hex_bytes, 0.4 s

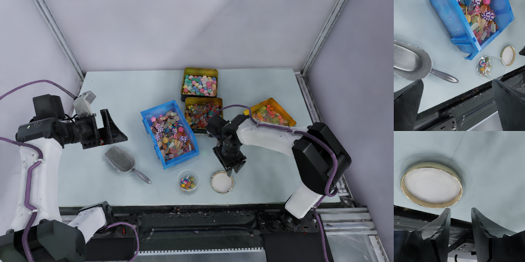R 134 803 325, 0 100 0, 89 0 46, 26. L -262 635 367, 48 67 56, 85 -51 -13, 84. Camera 859, 0 85 53, 100 -1 0

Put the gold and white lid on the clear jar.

7F580C969800800800B23800800800800800800008
